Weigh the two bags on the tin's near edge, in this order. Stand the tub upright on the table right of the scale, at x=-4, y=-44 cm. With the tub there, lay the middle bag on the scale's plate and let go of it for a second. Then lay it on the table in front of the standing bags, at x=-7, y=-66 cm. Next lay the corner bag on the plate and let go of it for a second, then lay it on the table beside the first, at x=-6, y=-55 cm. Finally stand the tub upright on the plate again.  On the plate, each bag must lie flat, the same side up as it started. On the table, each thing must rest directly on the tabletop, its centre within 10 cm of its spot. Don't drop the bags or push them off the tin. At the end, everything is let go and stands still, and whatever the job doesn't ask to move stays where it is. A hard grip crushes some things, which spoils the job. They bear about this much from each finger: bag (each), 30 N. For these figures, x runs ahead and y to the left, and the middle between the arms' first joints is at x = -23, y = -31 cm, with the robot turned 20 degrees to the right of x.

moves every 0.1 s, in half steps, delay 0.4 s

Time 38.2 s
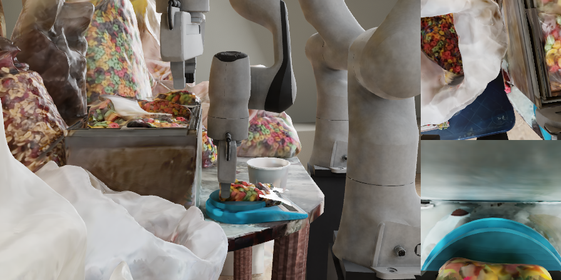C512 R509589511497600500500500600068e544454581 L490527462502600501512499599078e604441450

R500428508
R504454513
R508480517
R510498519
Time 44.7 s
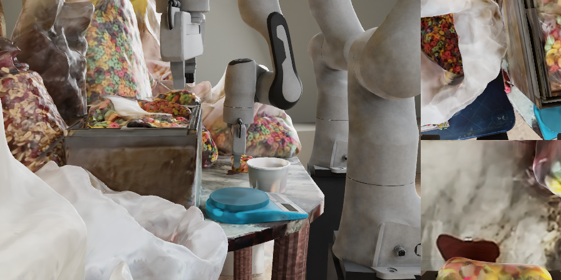C512 R518597600496600498498502600068e548446603 L490527462502600501512499599078e604441450

R496510501
R499504501
hold
hold
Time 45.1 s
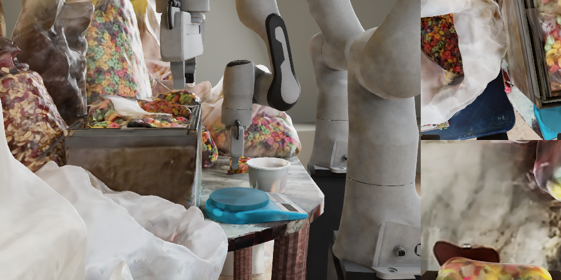C512 R517598600496600499498501600068e547447602 L490527462502600501512499599078e604441450

hold
hold
hold
hold
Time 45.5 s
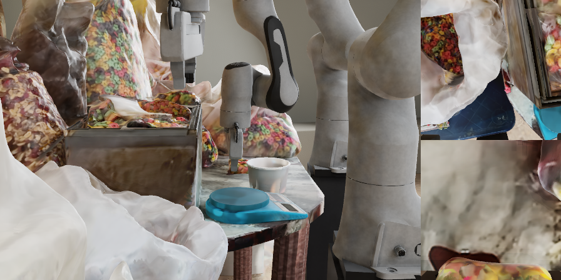C512 R516600600497600500498500600068e545448601 L490527462502600501512499599078e604441450

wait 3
R501498501499500501511
R501498501499500501511
R501498501499500501507
hold
hold
R503498500
R504498501
R506498500
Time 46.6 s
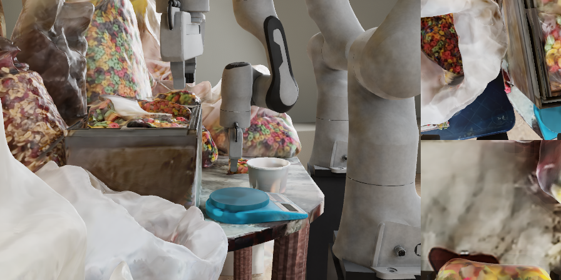C512 R516599600496600500498500600078e545448601 L490527462502600501512499599078e604441450

R504498499
R503498500
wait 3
R500474500
R500450500
R503428500
R504410501
R504422504
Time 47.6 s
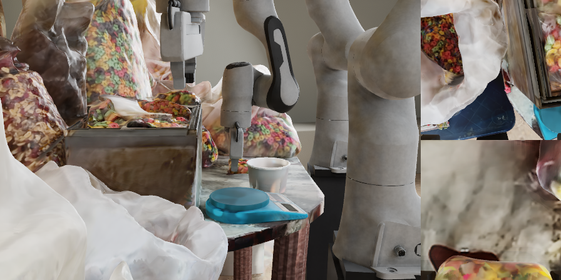C512 R516599600496600499498501600078e546448602 L490527462502600501512499599078e604441450

R507442510e600458514
R507462482506504497500
R504476446504508496500
R497482419503508494500
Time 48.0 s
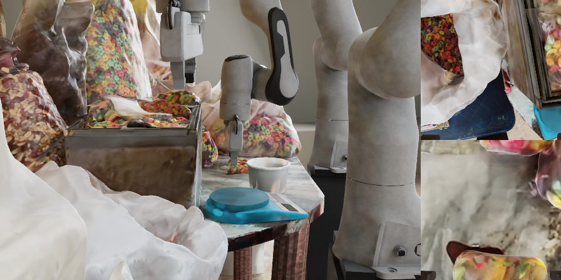C512 R516593598496600497497503600078e553443607 L490527462502600501512499599078e604441450

R491482405503508494500
R486480402504510496500
R482478401504512496500
R479472398503514497500
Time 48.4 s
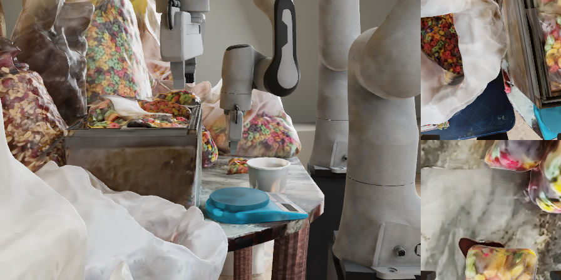C512 R516587596495600498499502600078e564438608 L490527462502600501512499599078e604441450

R482466395501516496500
R484464398501516496500
R486434402501518496500
R490406407501520496500
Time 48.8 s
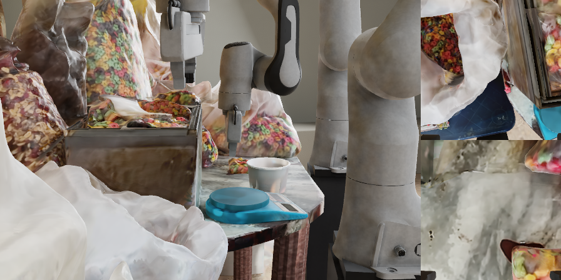C512 R514585583496600498500502600078e566438603 L490527462502600501512499599078e604441450

R495374429503520497500
R501350449503516497500
R507336470503514500500
R513332482500512500500
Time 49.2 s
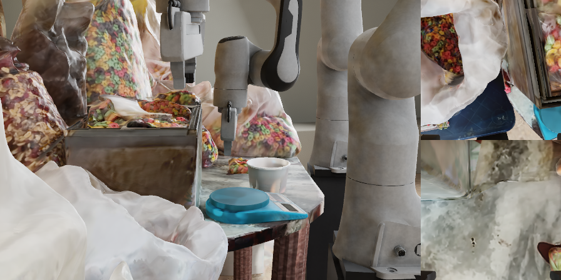C512 R512580570498600498507502600078e571437599 L490527462502600501512499599078e604441450

R502338484497514500500
R489346480494516497500
R465380475493514496500
R447414468493514493500
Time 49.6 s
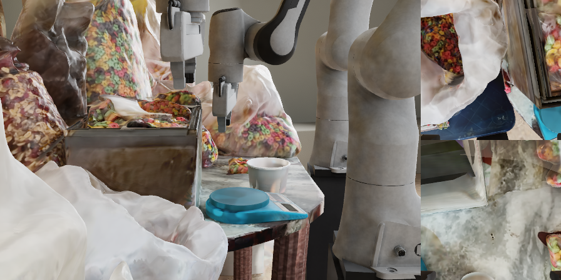C512 R509565564499600501515500599078e588435597 L490527462502600501512499599078e604441450

R437446467494514491500
R449472471496512490500
R449488471497510489500
R455498471497508489500
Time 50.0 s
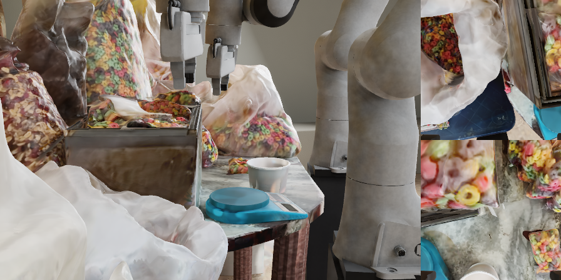C512 R506540565496600502521499598078e608437599 L490527462502600501512499599078e604441450

R457500470499508490500
R461500471499506490500
R466498471500506492500
R472498471500506492500
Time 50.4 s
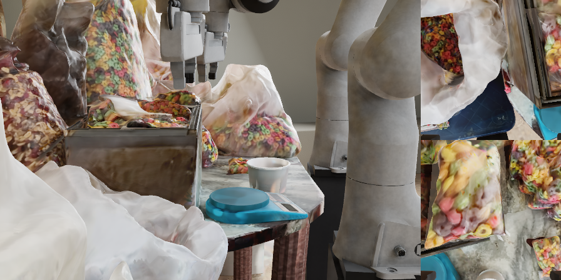C512 R498534565496600500525502597078e604436598 L490527462502600501512499599078e604441450

R476498473500506492500
R479496473500506492500
R482496473500506492500
R482498473500506492500
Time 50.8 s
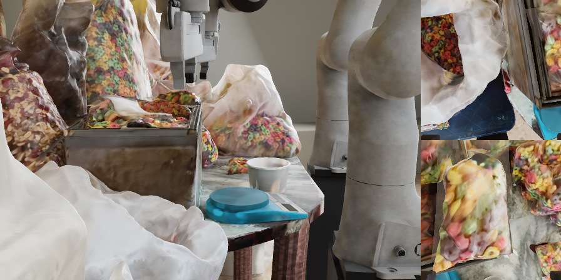C512 R492534564497600499526502596078e598435598 L490527462502600501512499599078e604441450

R488498473500504492500
R493500473500504492500
R498500475500504492500
R500500475502504493500
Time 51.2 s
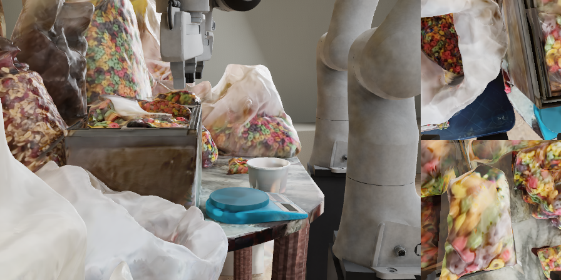C512 R489534564497600499528502596078e594435598 L490527462502600501512499599078e604441450

R502500476502504493500
R502500476502504493500
R500500477
R499500482
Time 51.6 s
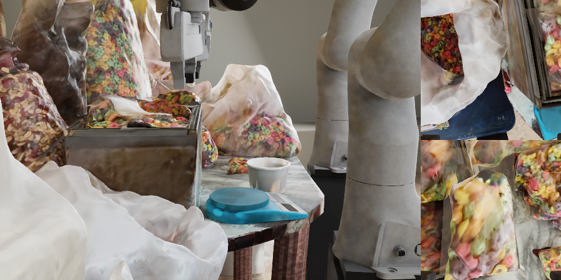C512 R487534563497600499528502596078e593435598 L490527462502600501512499599078e604441450

R500502489
R500502494
hold
hold
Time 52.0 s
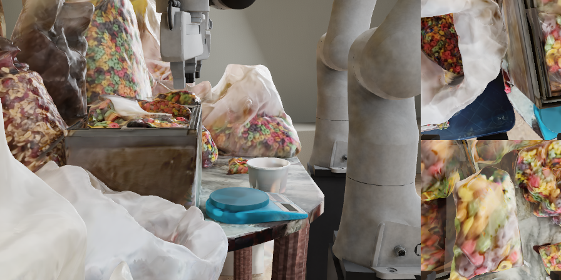C512 R488533562499600500530500596078e592435598 L490527462502600501512499599078e604441450

R504498501
R504498501
R503498503
R503498503
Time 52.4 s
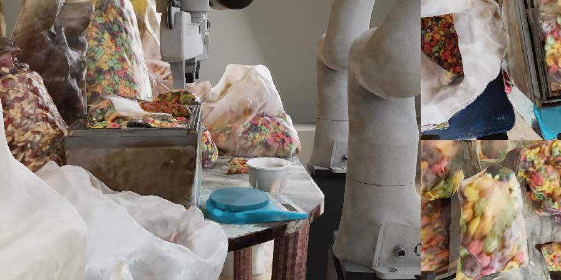C512 R487534560501600500530500595078e590435598 L490527462502600501512499599078e604441450

R503498503
R503498503
R503498503
R483508508
R460520514
R445528515
R435536513
R432538508
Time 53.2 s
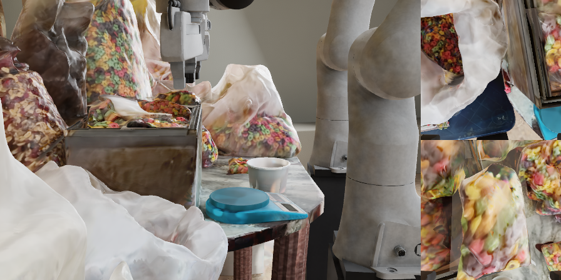C512 R487534560501600500530500595078e590435598 L490527462502600501512499599078e604441450

R446532502
R460522497
R473522495
R480524497
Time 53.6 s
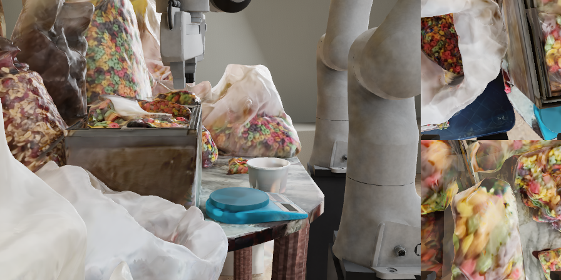C512 R483536563500600502530498596078e586435599 L490527462502600501512499599078e604441450

R483528497
R484532498
R487532498
R489534497
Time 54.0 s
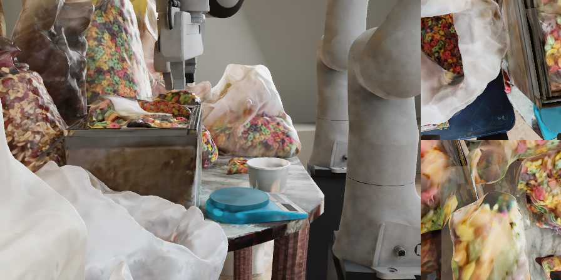C512 R479539563502600501530499595078e579435599 L490527462502600501512499599078e604441450

R490534498
R492532500
R493528498
R493522498
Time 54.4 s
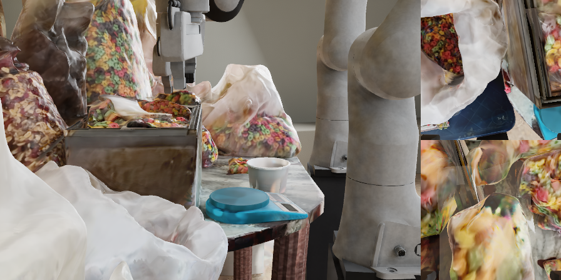C512 R478541563502600501530499595078e577436599 L490527462502600501512499599078e604441450

R493516498
R493514498
R493512498
R494512500
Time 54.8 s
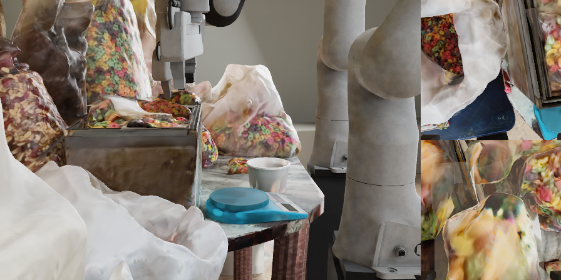C512 R478544563502600501530499595078e575436599 L490527462502600501512499599078e604441450

R496510501
R499506501
hold
hold
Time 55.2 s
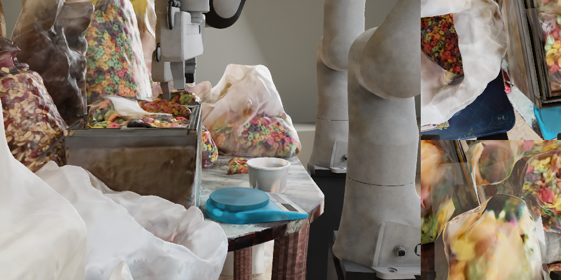C512 R478545563501600500530500595078e575436600 L490527462502600501512499599078e604441450

hold
hold
hold
hold
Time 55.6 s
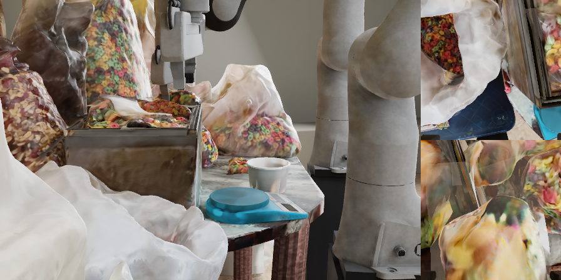C512 R477546563501600500530500595078e574436600 L490527462502600501512499599078e604441450

hold
hold
hold
hold
R500496500500498500488
R500496500500498500488
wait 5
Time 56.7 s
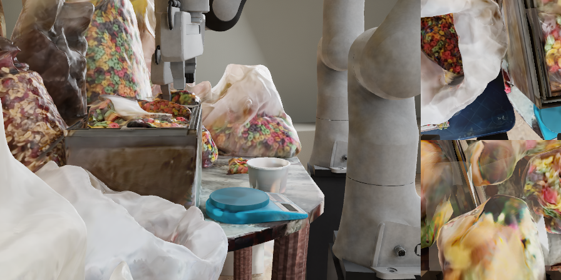C512 R477546563501600500530500595067e574436600 L490527462502600501512499599078e604441450

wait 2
R500480500
R501460501
R501442501
R503430500
R503446500
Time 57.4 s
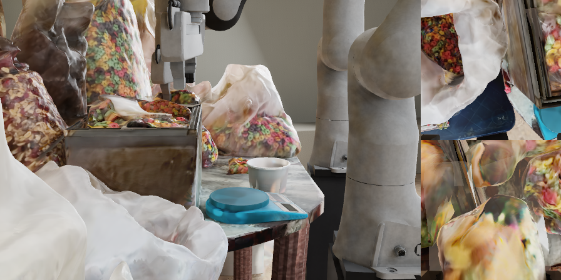C512 R477545563500600500529500596067e574436600 L490527462502600501512499599078e604441450

R504466499
R506488497494502497500
R506500497493502496500
R506504497493502493500
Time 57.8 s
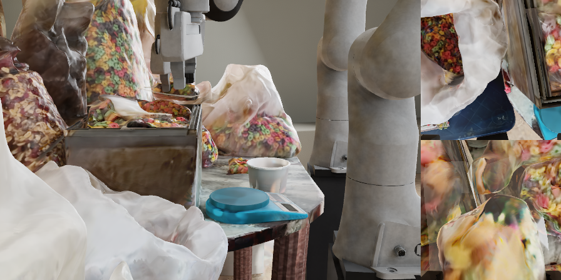C512 R477538563499600501528499596067e578436599 L490527462502600501512499599078e604441450

R506504497493502493500
R504504499494502494500
R500504497
R500502497
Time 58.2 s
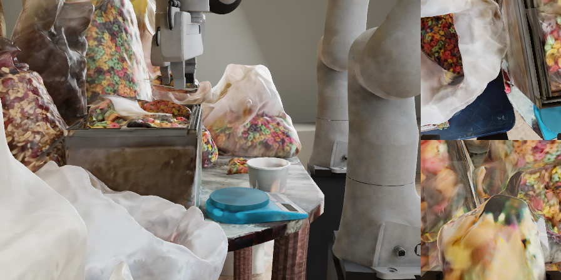C512 R477535563498600502528499596067e580435599 L490527462502600501512499599078e604441450

R499502496
R499502496
R499502496
R499502496
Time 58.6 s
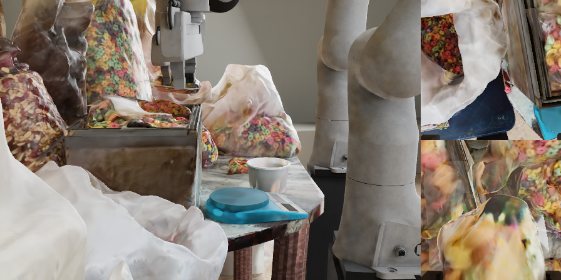C512 R477535564500600500529500596067e580435599 L490527462502600501512499599078e604441450

R523502481500498500500
R549502464500494500500
R571500453500492500500
R588498450501492501500
R600492456504492504500
R602488462504492507500
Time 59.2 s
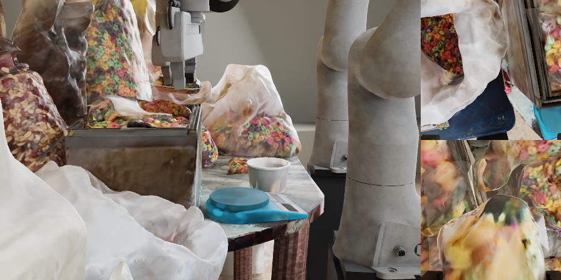C512 R478535562501600499529501596067e581435599 L490527462502600501512499599078e604441450

R602488465504494507500
R601492466504494507500
R599494467506494506500
R591506464506494506500
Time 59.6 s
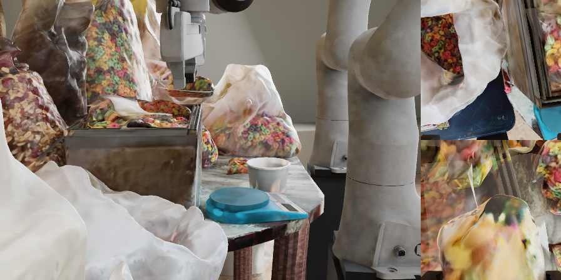C512 R488536552503600497523502597067e585435598 L490527462502600501512499599078e604441450

R584518460504496507500
R577528456504496507500
R559546454504496507500
R543560453503498509500
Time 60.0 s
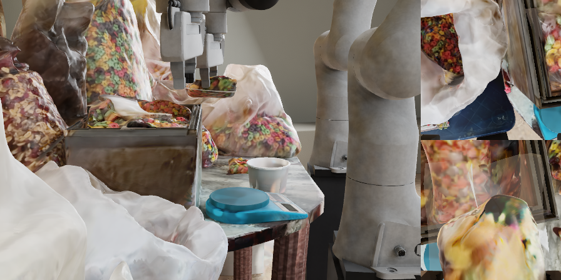C512 R502536544503600497517502599067e595435597 L490527462502600501512499599078e604441450

R530570451503498509500
R519584448501498507500
R508592445501496504500
R501596446501494504500
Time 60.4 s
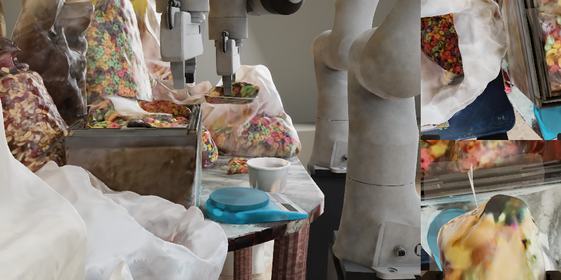C512 R512538537504600499512501599067e599435597 L490527462502600501512499599078e604441450

R495598443501494504500
R491596442500494503500
R490592438499494501500
R485590433497494500500
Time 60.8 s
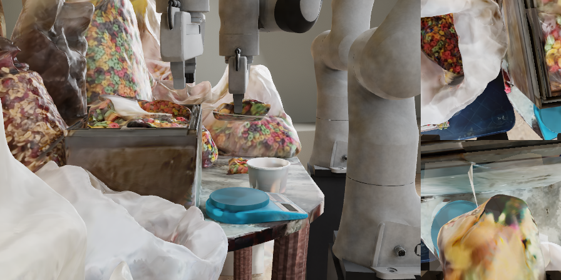C512 R517549528502600499508501600067e592436595 L490527462502600501512499599078e604441450

R483590430497494500500
R481590429494494500500
R485568445494496500500
R489566457
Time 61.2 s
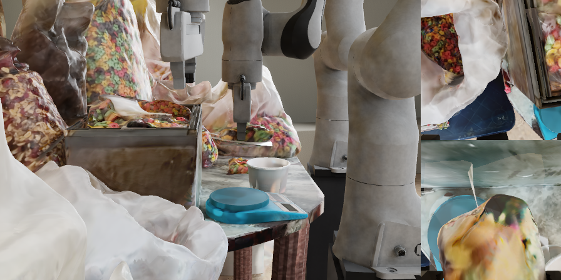C512 R518562522501600501503499600067e575437591 L490527462502600501512499599078e604441450

R491558470
R492552477497502506500
R496546479497502506500
R497540480497500506500
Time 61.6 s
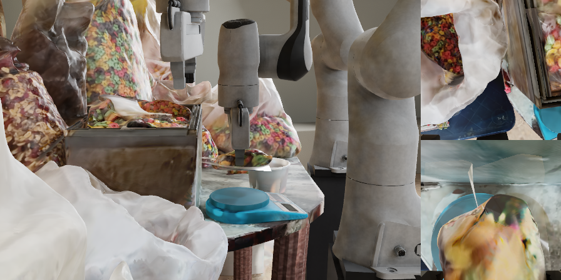C512 R517574515502600501500499600067e557444588 L490527462502600501512499599078e604441450

R497532480496500504500
R496526482494500506500
R495518483494502506500
R496518484496502507500
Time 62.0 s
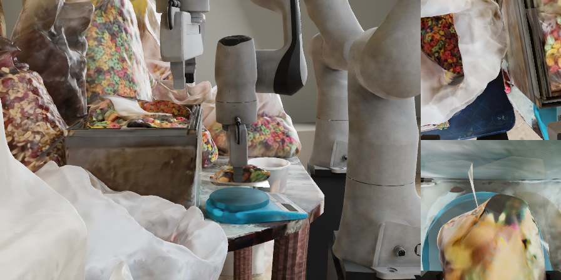C512 R516581513503600501500499600067e550448585 L490527462502600501512499599078e604441450

R497518486496502507500
R499518484494500506500
R499518484496500504500
R499512484496500504500
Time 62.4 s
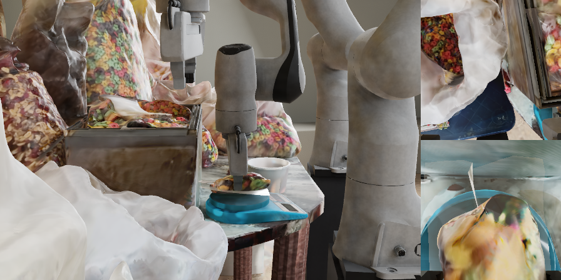C512 R516586513503600501499499600067e547451583 L490527462502600501512499599078e604441450

R497508486496502504500
R497504486494502506500
R497502486494502506500
R497502486494500506500
